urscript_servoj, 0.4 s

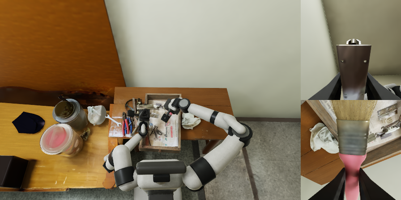R joints -92 54 -84 -114 -14 2 -68, 419 -108 299, 24 -8 -97, 57 82 7, 17. L joints -3 28 -42 -109 100 -44 -87, 391 68 396, 1 -13 99, -100 0 1, 32. Camera -106 23 1278, 53 1 -85, -2 -100 -3
servoj([-1.5998, 0.9347, -1.4744, -1.9918, -0.2489, 0.0265, -1.1948]) # right
rq_move(206) # right
servoj([-0.0560, 0.4956, -0.7258, -1.9100, 1.7437, -0.7595, -1.5245]) # left
rq_move(166) # left

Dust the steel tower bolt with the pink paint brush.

servoj([-1.3663, 0.8022, -1.5321, -1.7617, -0.4421, -0.2916, -1.0963]) # right
rq_move(255) # right
rq_move(255) # left
